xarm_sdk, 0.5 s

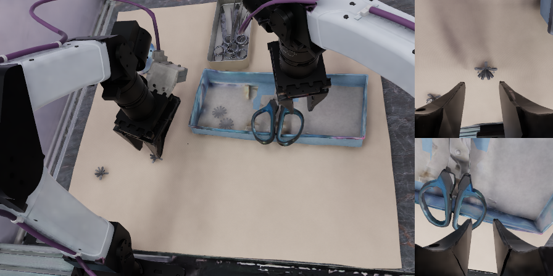R 333 61 85, 24 12 -96, 28 -96 -5, 28. L 244 335 38, 8 2 -100, -25 -97 -4, 39. Camera -82 -29 703, 45 32 -84, 24 -94 -23
right.set_servo_cartesian([332.5, 61.3, 85.4, -176.9, -15.5, 15.4])
right.set_gripper_position(275)
left.set_servo_cartesian([243.6, 334.9, 38.3, -177.8, -4.1, -14.6])
left.set_gripper_position(381)

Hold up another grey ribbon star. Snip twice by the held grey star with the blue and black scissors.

right.set_servo_cartesian([330.3, 62.0, 81.6, -177.8, -15.1, 15.4])
left.set_servo_cartesian([249.3, 333.7, 41.1, -178.0, -5.0, -15.3])
left.set_gripper_position(394)
